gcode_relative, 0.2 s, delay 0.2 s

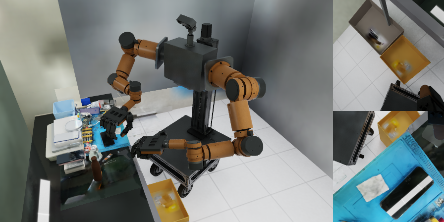R 652 -59 87, 9 17 -98, -94 33 -3, 31, tips -97 -78 145, -91 -108 149, -66 -124 144, -37 -91 42, -19 -109 34. L 603 209 78, -19 2 -98, 89 -42 -18, 117, tips -95 58 161, -152 179 139, -129 202 135, -37 90 43, -18 109 36. Base. Head -15 42. Camera 1306 1007 1119, -59 -57 -56, -69 72 0

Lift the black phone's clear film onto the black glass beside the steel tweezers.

M2
